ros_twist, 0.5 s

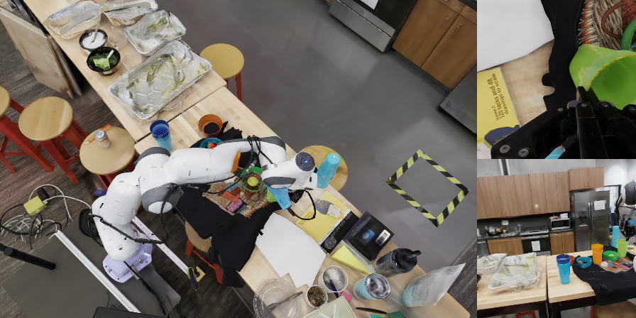R 550 -376 156, 1 11 -99, 28 95 11, 3. Camera 19 -553 1449, 36 29 -89, 64 -77 1

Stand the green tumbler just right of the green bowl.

twist: {linear: {x: 0.000, y: 0.000, z: 0.000}, angular: {x: -0.01, y: 0.00, z: 0.00}}
gripper: {position: 0.030}
